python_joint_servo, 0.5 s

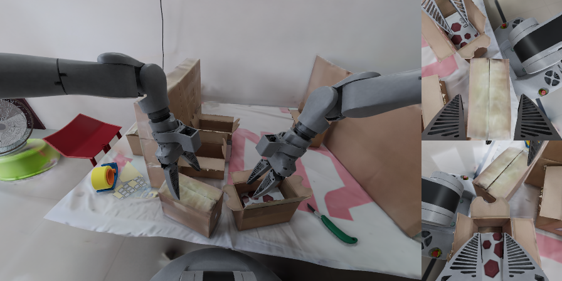R joints 76 -58 -145 -117 48 -16 46, 409 -125 180, -8 42 -91, 98 19 1, 47. L joints -53 57 107 -121 -27 32 -69, 408 101 209, -11 -23 -97, -90 44 0, 119. Base. Camera 45 26 669, 79 0 -62, 1 -100 1
right.servo_j([1.321, -1.005, -2.527, -2.036, 0.842, -0.279, 0.810])
right.gripper.move(0.047)
left.servo_j([-0.917, 0.996, 1.871, -2.105, -0.463, 0.550, -1.202])
left.gripper.move(0.119)
base.move(0.000, 0.000, 0.000)

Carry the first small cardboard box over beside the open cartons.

right.servo_j([1.293, -1.029, -2.553, -1.996, 0.794, -0.227, 0.816])
right.gripper.move(0.048)
